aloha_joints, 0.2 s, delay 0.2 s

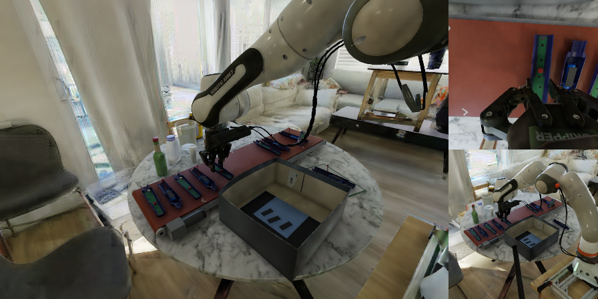R joints 23 39 -14 -93 12 131 1, 679 135 78, 0 1 -100, -4 100 1, 35. Camera 118 510 510, 71 -53 -46, -60 -80 -3
[0.402, 0.688, -0.245, -1.621, 0.218, 2.290, 0.017, 0.40]

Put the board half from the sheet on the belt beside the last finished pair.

[0.411, 0.718, -0.253, -1.600, 0.215, 2.299, 0.052, 0.00]
